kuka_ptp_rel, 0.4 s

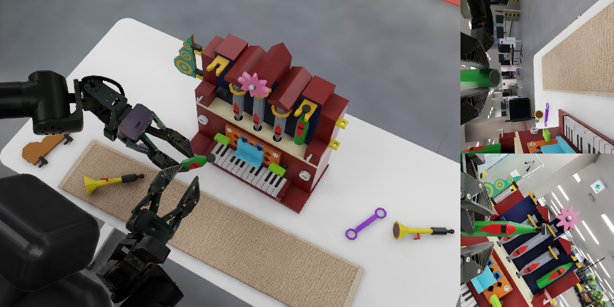R joints -15 -25 79 -113 -20 -35 -77, 382 0 244, 100 -1 3, 1 -82 -57, 38. L joints -59 59 -78 -102 -128 2 44, 413 21 219, -1 -94 -33, 100 -2 2, 24. Camera 5 -327 1204, 42 25 -87, 51 -86 0

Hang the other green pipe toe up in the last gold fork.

R: PTP_REL {A1 2.14, A2 1.41, A3 -5.29, A4 1.02, A5 -2.67, A6 1.57, A7 5.80}
R: GRIP(36.7)
L: GRIP(12.5)
